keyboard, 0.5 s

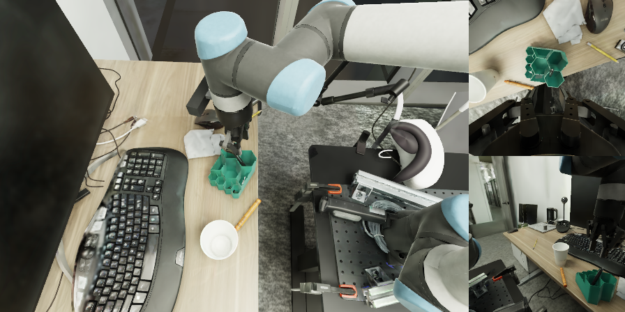R 16 528 314, 13 99 -5, 38 0 93, 40. Camera 727, 0 89 46, 100 0 0

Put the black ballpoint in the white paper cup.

> a7 f16 w9
